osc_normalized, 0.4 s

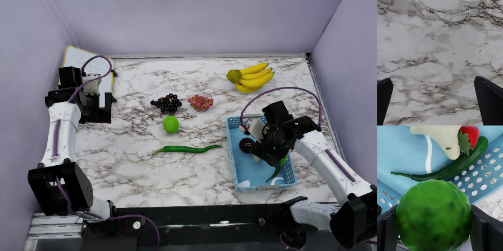R 204 -266 124, 22 3 -98, 80 -57 16, 68. L 333 355 173, 46 -2 -89, -3 -100 1, 89. Camera -145 47 964, 49 -2 -87, -3 -100 0

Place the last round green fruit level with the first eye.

[0.001, -0.001, 0.003, 0.001, -0.004, 0.000, 0.40, 0.000, 0.000, 0.000, 0.000, 0.000, 0.000, -1.00]
